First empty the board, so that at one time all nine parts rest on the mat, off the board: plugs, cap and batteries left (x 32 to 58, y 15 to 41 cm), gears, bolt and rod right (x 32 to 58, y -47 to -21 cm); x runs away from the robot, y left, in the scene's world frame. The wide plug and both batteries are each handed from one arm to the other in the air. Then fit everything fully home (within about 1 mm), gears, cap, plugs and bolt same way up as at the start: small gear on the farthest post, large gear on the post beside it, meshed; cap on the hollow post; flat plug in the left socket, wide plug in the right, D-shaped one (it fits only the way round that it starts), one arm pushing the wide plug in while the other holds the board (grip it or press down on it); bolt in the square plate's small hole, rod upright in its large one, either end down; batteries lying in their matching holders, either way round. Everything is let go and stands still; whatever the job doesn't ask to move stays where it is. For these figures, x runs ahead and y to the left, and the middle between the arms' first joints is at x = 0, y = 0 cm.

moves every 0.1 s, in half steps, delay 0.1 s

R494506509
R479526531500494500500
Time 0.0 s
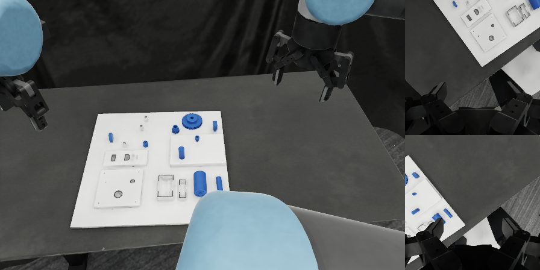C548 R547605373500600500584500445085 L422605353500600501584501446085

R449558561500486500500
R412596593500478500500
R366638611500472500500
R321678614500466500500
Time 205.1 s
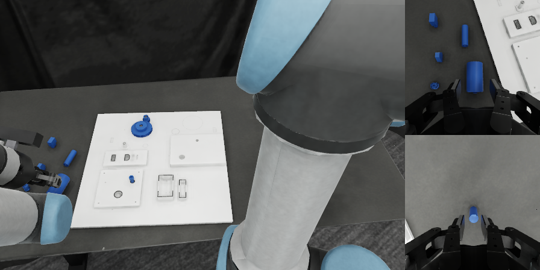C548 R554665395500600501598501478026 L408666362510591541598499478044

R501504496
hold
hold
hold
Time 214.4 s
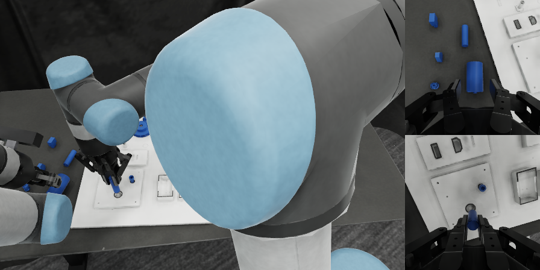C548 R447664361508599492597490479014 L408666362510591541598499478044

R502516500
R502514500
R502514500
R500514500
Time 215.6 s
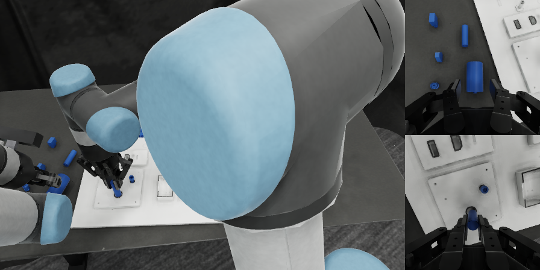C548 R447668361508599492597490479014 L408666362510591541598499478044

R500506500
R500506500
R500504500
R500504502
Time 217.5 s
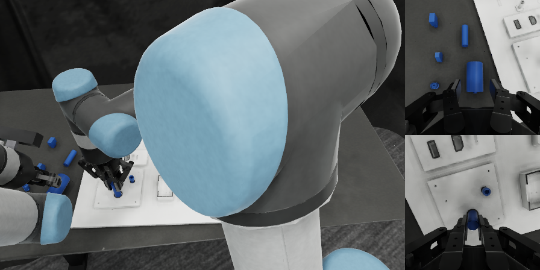C548 R447670362507600494597492478014 L408666362510591541598499478044

R505498495514500512490
R503500496512500510490
R502502498509500508490
R500502498505500505490
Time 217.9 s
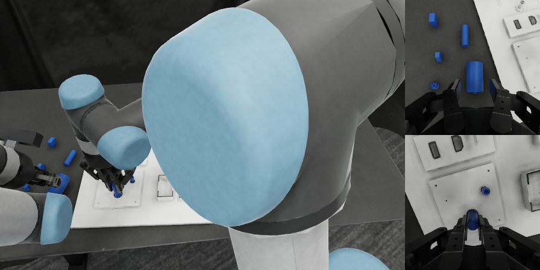C548 R448671361502600499598498478014 L408666362510591541598499478044

R500502500
hold
hold
R500502498500500500515
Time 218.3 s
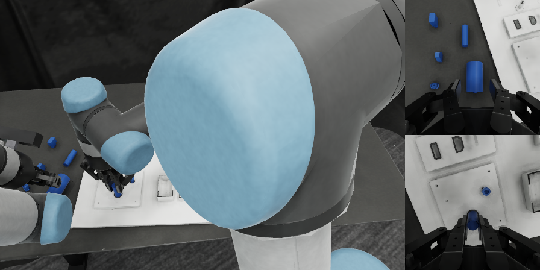C548 R448671361500600501598500478014 L408666362510591541598499478044

R502502498500500498515
R502502498500500498515
R502502498498500498515
R502502498498500500515
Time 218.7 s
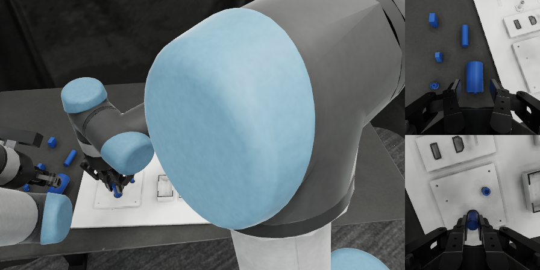C548 R448671361500600502598500478022 L408666362510591541598499478044

hold
hold
hold
hold
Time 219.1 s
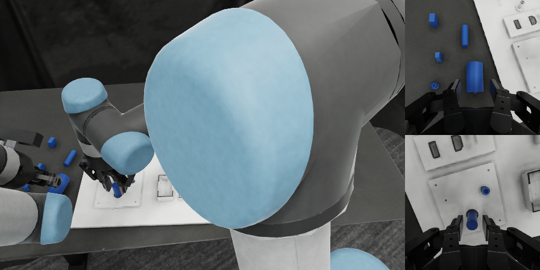C548 R448671361500600501598500478030 L408666362510591541598499478044

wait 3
R498486500
R498474500
R498462500
R498454502
R498450502
R498448502
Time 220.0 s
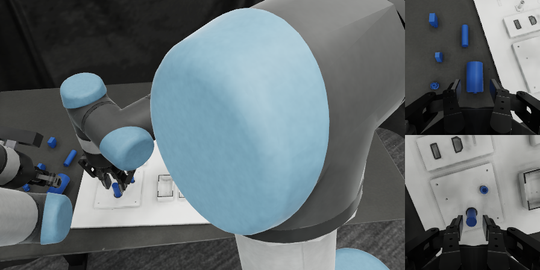C548 R448668361500600500598500478030 L408666362510591541598499478044

R498452502
R498464502
R498474502
R498484502
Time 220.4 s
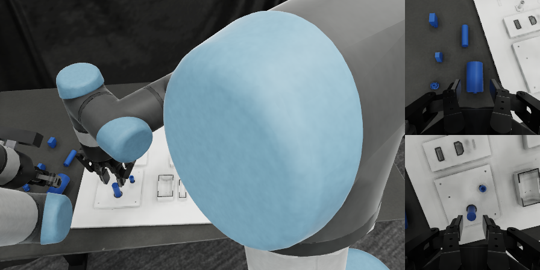C548 R448663361500600500598500478030 L408666362510591541598499478044

R498488502
R498492502
R498494502
R498494502
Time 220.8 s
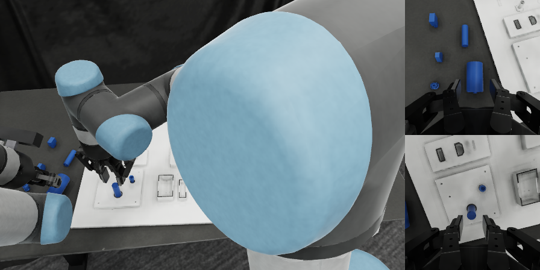C548 R448662361500600500598500478030 L408666362510591541598499478044

R498496500
hold
hold
hold
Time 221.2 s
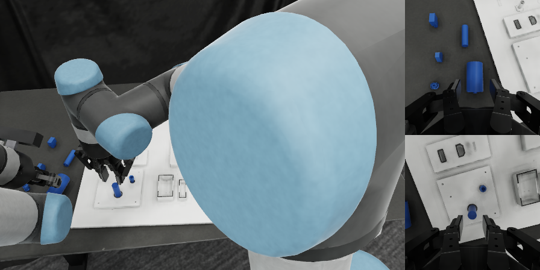C548 R448661361500600501598500478030 L408666362510591541598499478044

hold
R508504515500504500500
R531510560496514499500
R568520625489530502500
R616534692483546505500
R606530670483540505500
R649538703481552507500
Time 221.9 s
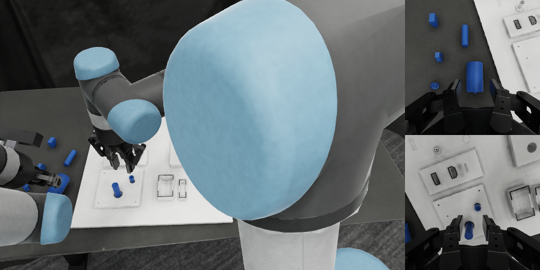C548 R454663373499600498595500468030 L408666362510591541598499478044

R692544723478560511500
R662538681482550509500
R700542689482556511500
R652532635486540510500
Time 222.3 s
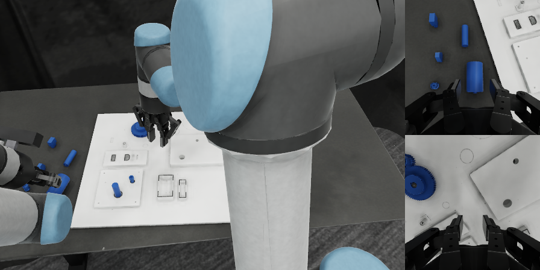C548 R473667398494599490586500448030 L408666362510591541598499478044

R676534637486544512500
R680534625486542512500
R661530606488538510500
R619524575491528507500
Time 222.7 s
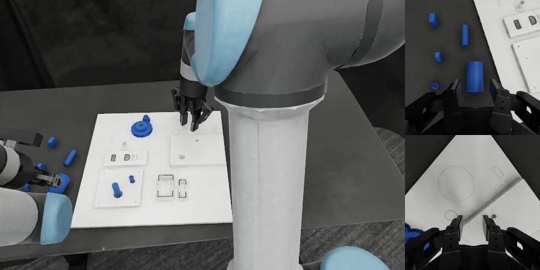C548 R493670415487598487575500433030 L408666362510591541598499478044

R576518543495518505500
R543512521497510504500
R521510510
R512508504
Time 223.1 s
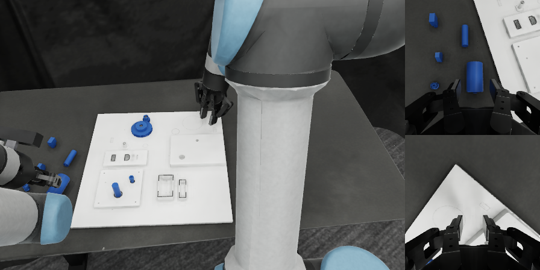C548 R504672422484598486568501427030 L408666362510591541598499478044

R506508501
R504506501
R502504498
R500504498
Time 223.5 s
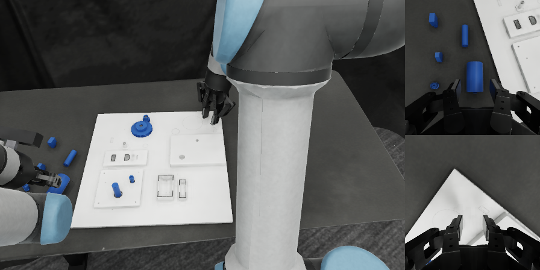C548 R505672423483597486567501426030 L408666362510591541598499478044

hold
hold
hold
hold
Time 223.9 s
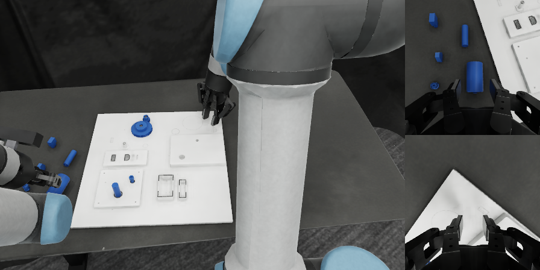C548 R506673422483597485567501426030 L408666362510591541598499478044

R498502500
R498506500
R498510500
R500512500
R500512500
R500512500
R500512500
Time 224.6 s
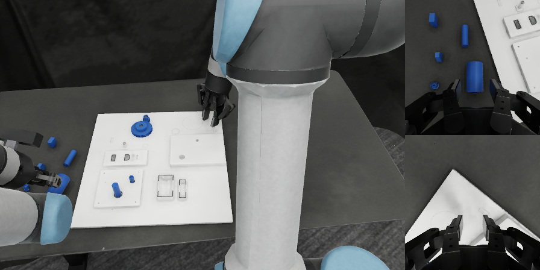C548 R505674422483597485567501426030 L408666362510591541598499478044

R500512500
R500510500
R500508500
R500508500
